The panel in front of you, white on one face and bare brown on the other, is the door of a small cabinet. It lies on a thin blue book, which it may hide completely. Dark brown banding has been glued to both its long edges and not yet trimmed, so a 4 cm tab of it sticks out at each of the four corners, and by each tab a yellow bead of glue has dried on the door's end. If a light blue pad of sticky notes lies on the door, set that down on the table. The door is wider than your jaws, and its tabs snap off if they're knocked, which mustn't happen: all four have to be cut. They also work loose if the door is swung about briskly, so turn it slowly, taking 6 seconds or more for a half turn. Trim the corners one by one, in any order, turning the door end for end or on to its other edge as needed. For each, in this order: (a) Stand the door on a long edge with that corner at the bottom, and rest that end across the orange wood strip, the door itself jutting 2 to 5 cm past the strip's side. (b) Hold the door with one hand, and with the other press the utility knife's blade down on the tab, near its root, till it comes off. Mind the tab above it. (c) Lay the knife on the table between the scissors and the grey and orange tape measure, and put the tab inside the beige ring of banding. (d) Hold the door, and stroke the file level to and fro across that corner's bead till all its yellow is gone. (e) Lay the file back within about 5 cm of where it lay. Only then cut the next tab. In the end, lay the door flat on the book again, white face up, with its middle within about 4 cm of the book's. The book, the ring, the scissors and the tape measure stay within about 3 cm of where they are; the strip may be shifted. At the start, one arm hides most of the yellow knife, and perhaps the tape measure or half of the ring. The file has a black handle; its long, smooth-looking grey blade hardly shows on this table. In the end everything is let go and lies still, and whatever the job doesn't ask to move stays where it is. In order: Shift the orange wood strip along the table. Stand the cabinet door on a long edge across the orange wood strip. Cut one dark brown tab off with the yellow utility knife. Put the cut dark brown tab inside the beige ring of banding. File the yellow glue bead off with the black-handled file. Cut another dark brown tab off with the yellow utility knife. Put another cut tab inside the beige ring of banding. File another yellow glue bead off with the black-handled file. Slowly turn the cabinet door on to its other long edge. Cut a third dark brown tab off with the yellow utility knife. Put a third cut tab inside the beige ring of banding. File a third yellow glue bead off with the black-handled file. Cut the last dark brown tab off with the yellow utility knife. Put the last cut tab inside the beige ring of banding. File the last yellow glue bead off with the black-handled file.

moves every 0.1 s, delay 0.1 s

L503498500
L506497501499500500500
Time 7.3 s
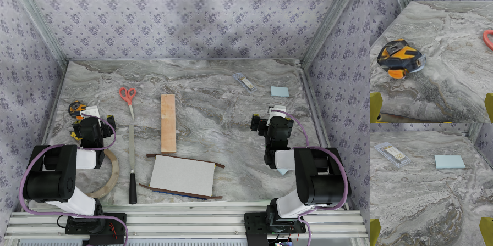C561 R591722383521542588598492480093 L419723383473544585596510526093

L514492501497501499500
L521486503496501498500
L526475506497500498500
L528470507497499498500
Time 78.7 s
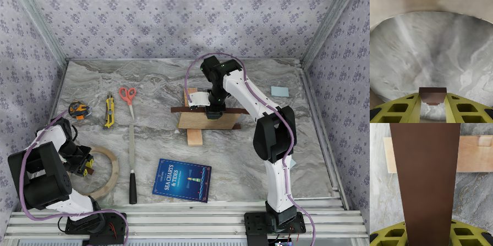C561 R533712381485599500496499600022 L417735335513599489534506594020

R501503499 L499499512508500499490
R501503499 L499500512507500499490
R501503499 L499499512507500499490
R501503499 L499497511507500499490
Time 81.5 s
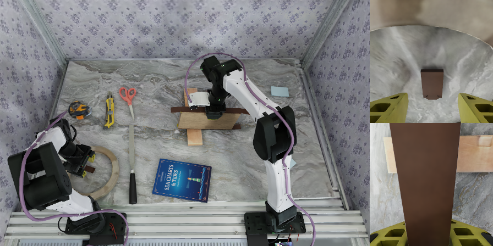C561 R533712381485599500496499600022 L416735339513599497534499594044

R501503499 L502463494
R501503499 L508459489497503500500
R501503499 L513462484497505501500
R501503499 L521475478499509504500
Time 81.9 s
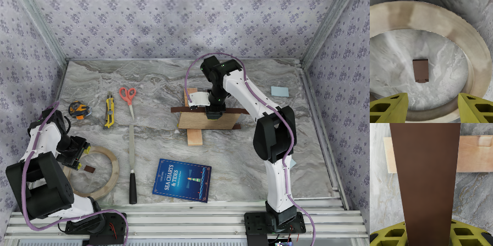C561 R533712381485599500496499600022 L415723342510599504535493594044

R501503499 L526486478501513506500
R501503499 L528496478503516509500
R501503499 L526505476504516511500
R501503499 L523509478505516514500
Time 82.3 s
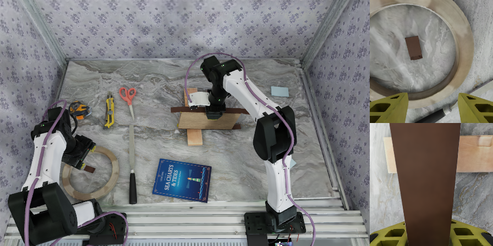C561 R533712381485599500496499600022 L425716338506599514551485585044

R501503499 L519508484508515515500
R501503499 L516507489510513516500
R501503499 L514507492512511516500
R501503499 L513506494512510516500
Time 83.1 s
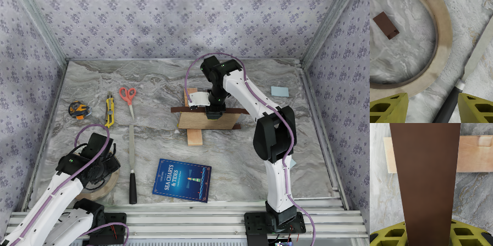C561 R533712381485599500496499600022 L441716329496593537583483554044

R501503499 L506500501515504514500
R501503499 L506499501516504514500
R501503499 L506499501516503514500
R501503499 L506501501517504514500
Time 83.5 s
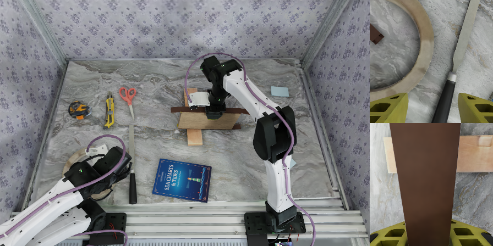C561 R533712381485599500496499600022 L448715327494587549591485538044

R501503499 L505504501518504514500
R501503499 L505510500519505516500
R501503499 L505513501519505515500
R501503499 L502510504517502512500
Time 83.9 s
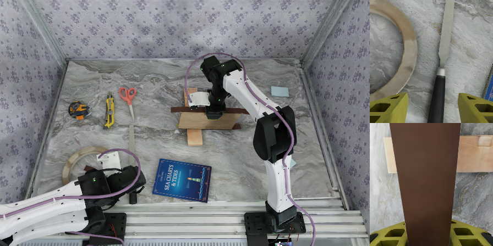C561 R533712381485599500496499600022 L455718324493579561598493520044

R501503499 L501507507517501508500
R501503499 L503505508516501505500
R501503499 L503506507515502505500
R501503499 L502506506514502505500
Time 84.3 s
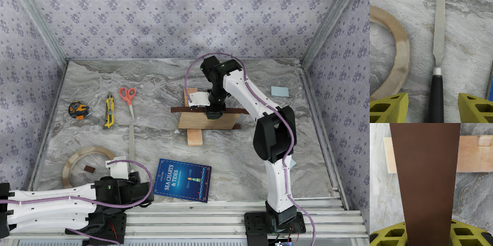C561 R533712381485599500496499600022 L457720324493573568599496516044

R501503499 L501505506513502505500
R501503499 L500505505512502505500
R501503499 L500505505511502504500
R501503499 L499505505511502504500
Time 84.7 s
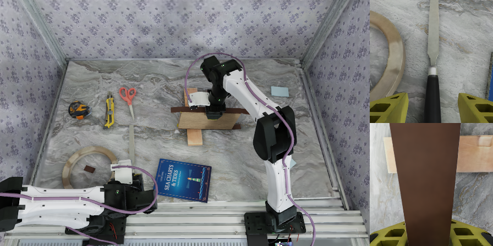C561 R533712381485599500496499600022 L459723324493569572599499511044

R501503499 L497503506510501503500
R501503499 L496501506509500503500
R501503499 L495500506509499503500
R501503499 L494500505508499504500
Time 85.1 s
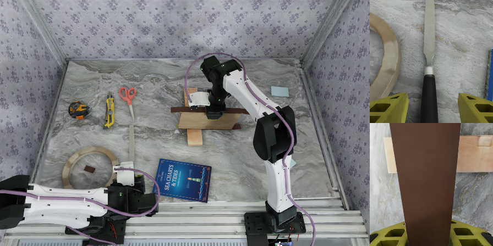C561 R533712381485599500496499600022 L460724324494568573600498510044

R501503499 L493499505508500504500
R501503499 L493499505508500504500
R501503499 L494498505507500503500
R501503499 L496498504505499502500
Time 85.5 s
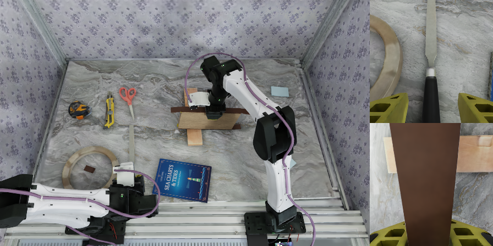C561 R533712381485599500496499600022 L459724324492565576600501510044

R501503499 L498498503503499501500
R501503499
R501503499
R501503499
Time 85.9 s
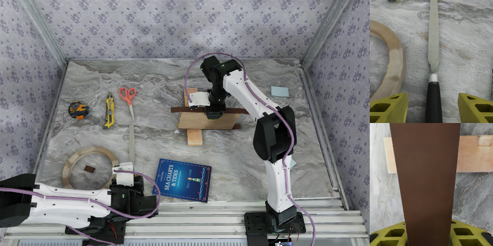C561 R533712381485599500496499600022 L459724325491562578599501511044

R501503499
R501503499
R501503499 L502500499500501499500
R501503499 L504500500
R501503499 L507502501500501496500
R501503499 L510503502500501495500
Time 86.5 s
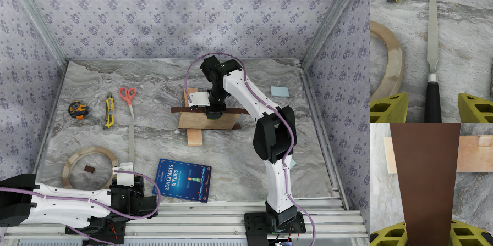C561 R533712381485599500496499600022 L459724325492562578599500510044

R501503499 L510508503501501495500
R501503499 L510511504501501496500
R501503499 L506515504
R501503499 L504516505
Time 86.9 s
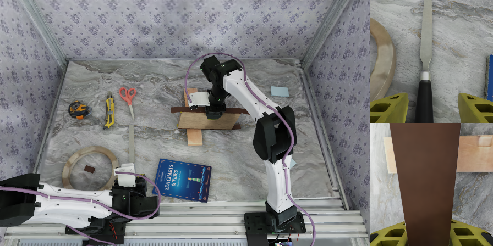C561 R533712381485599500496499600022 L461728325495562578599495510044

R501503499 L501516505500501500500
R501503499 L500515506500500501500
R501503499 L501513505
R501503499 L502511505
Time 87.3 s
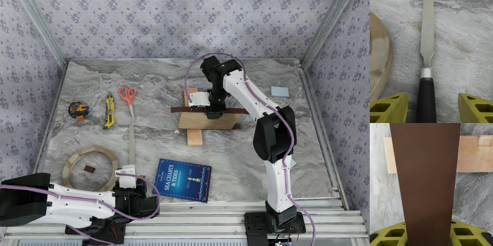C561 R533712381485599500496499600022 L460733326494562579599497510044

R501503499 L503510504
R501503499 L504509505
R501503499 L503509504
R501503499 L501509504499500501500
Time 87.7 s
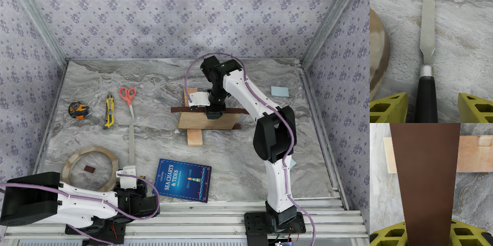C561 R533712381485599500496499600022 L460736327494562579599496510044

R501503499 L501506503
R501503499 L500505503
R501503499 L498506502499500502500
R501503499 L496507502499500503500
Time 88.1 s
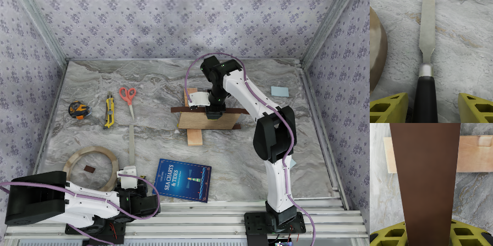C561 R533712381485599500496499600022 L460738327494561579599497510044

R501503499 L496506501499500504500
R501503499 L496504501499500503500
R501503499 L498502502
R501503499 L498501502
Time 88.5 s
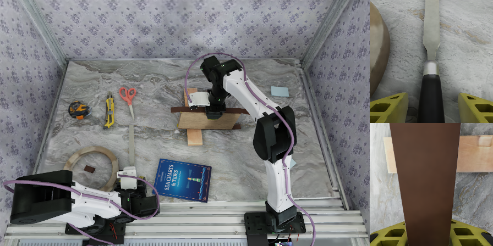C561 R533712381485599500496499600022 L459739327492562578599499510044

R501503499 L499501502
R501503499 L498501501
R501503499 L498501501
R501503499 L498501501
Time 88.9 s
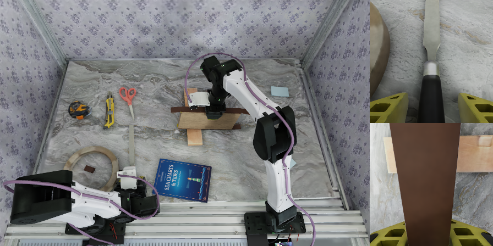C561 R533712381485599500496499600022 L459740328492561579599499510044

R501503499
R501503499
R501503499
R501503499
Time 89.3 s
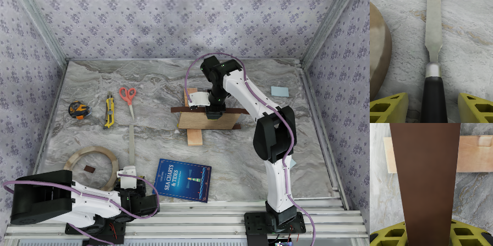C561 R533712381485599500496499600022 L458740328491561578599501510044

R501503499
R501503499
R501503499
R501503499 L501501499499500500460
R501503499 L501501500499500500460
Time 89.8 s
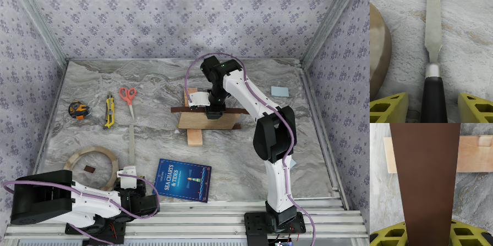C561 R533712381485599500496499600022 L458740328491561578599501510022

R501503499 L501501500499500500477
R501503499 L501501499499500500480
R501503499 L501501499499500500480
R501503499 L501500499499500500480
R501503499 L499501499
R501503499 L498501499499500501490
R501503499 L496499498498500503490
R501503499 L494497498498500504490
R501503499 L494492498498500504490
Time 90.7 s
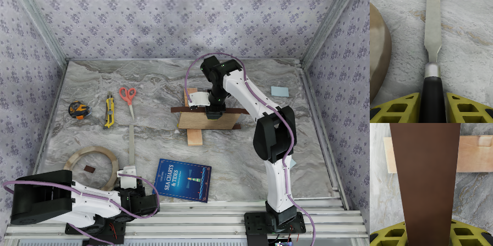C561 R533712381485599500496499600022 L458740328491561578599501510020

R501503499 L495487498498500504490
R501503499 L503480500499502502490
R501503499 L511475503500504500490
R501503499 L522472510502505498490
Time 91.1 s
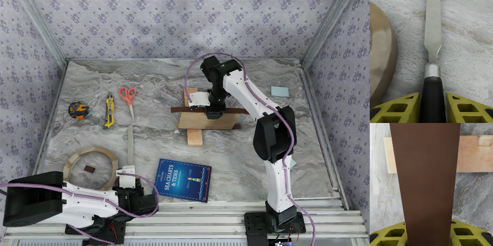C561 R533712381485599500496499600022 L458737327491564577600503509020

R501503499 L530471515502506498490
R501503499 L528476515503506498490
R501503499 L533478519503506497490
R501503499 L537481523504507496490
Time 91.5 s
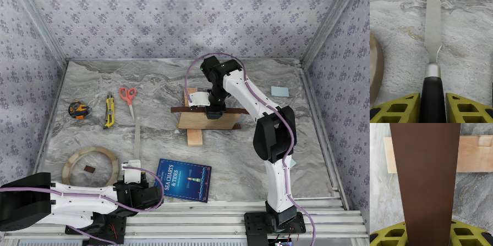C561 R533712381485599500496499600022 L463732330494564576600503505020

R501503499 L540480525504506495490
R501503499 L544483530505507494490
R501503499 L545485534505508494490
R501503499 L543489537504506495490
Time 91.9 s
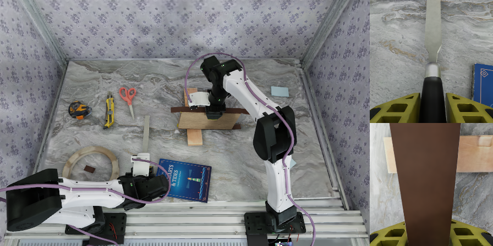C561 R533712381485599500496499600022 L471731337497565576600505500020

R501503499 L543490537504506494490
R501503499 L537487528505505493490
R501503499 L535487522506504493490
R501503499 L534487519506502493490
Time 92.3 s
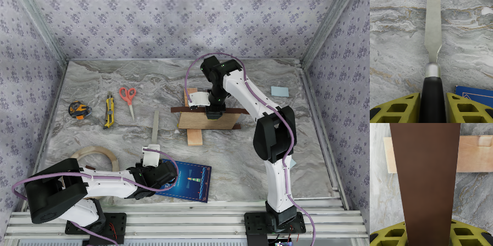C561 R533712381485599500496499600022 L477733344498566575600507496020

R501503499 L530487517506501493490
R501503499 L530486514505501492490
R501503499 L528486511505500492490
R501503499 L528486510505500493490
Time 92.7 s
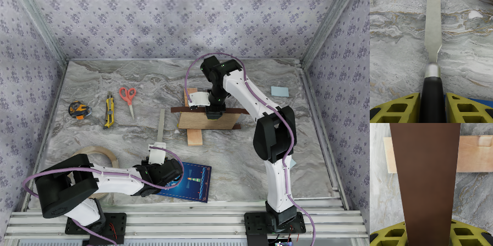C561 R533712381485599500496499600022 L483733346499566575600507495020

R501503499 L527487508505500493490
R501503499 L524487507505500493490
R501503499 L524488505505500493490
R501503499 L524487505505500493490
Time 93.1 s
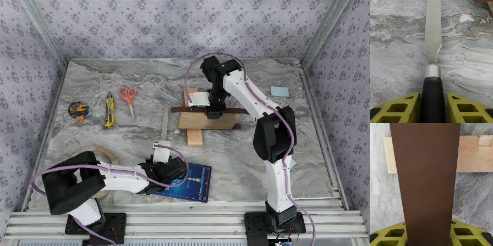C561 R533712381485599500496499600022 L486734347500566575600508494020

R501503499 L524487505505500493490
R501503499 L522487506505499493490
R501503499 L519487505505499493490
R501503499 L516487505505498493490
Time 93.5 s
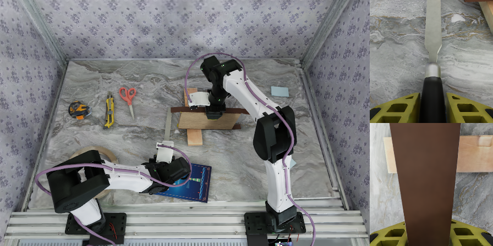C561 R533712381485599500496499600022 L488734348501566575599508493020

R501503499 L515487504505498493490
R501503499 L514487505505498493490
R501503499 L514487504505498493490
R501503499 L514487504505499493490
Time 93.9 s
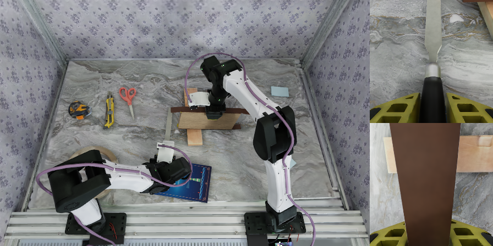C561 R533712381485599500496499600022 L489734348501566575600507493020

R501503499 L512488504505499494490
R501503499 L507490505504498496490
R501503499 L504492505504498497490
R501503499 L502494504503499498490
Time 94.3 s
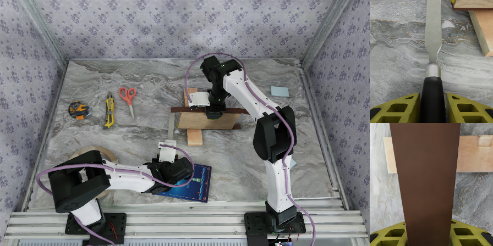C561 R533712381485599500496499600022 L492732348503564577600503493020

R501503499 L500497502
R501503499
R501503499
R501503499
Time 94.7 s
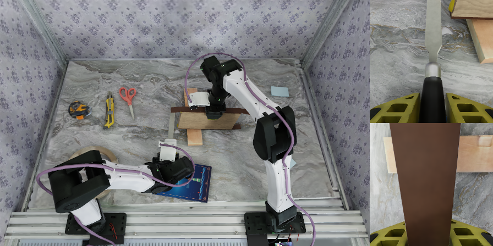C561 R533712381485599500496499600022 L493730349504562578600501494020

R501503499
R501503499
R501503499 L498501499
R501503499 L498501499
R501503499 L499501499
R501503499 L498501499
R501503499 L498501499
R501504498 L500502500
R501505498 L503502500
R500506497 L508503501
R500506496 L512504502
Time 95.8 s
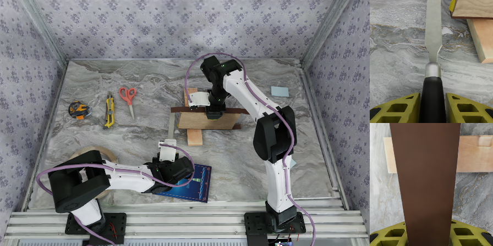C561 R533712381485599500496499600022 L493731349504562578600501494020

R500507496 L520505503
R499508496 L527503505
R499508496 L531500506
R499508496 L530499505
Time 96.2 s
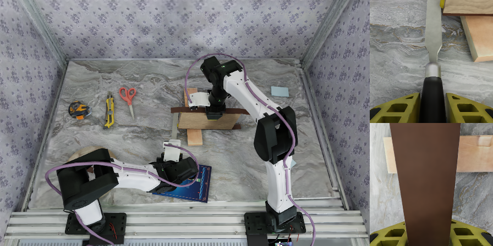C561 R533712380485599501496498600022 L496732350501562578600504495020

R499508496498498498490 L529498507
R499508496498498498490 L528497509499502496490
R499508496498498498490 L526497512498503495490
R499508496498497498490 L526496516498504494490
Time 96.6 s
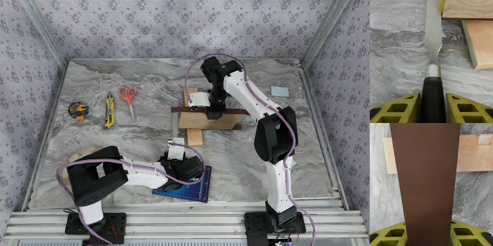C561 R533712380485599501497498600022 L498733352497561579600507498020

R499508496498497498490 L525496519498504493490
R499508496498496498490 L524497519498505494490
R499508496498496498490 L523497520498505494490
R499508496498496498490 L522497521498505493490
